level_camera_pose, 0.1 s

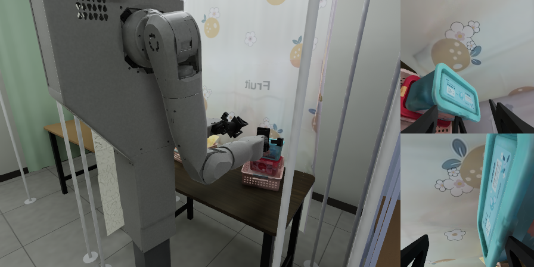R 357 484 1267, 32 16 93, -5 99 -15, 78. L 245 436 1291, 79 22 58, 44 -85 -27, 59. Base. Head 0 62. Camera 723, 0 34 94, 100 0 0
R589621567532516593495599485078 L561609573579522558544415473059 B500500500 E500500

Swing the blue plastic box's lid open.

R590618567532515593495599486078 L561609573579522558544415473060
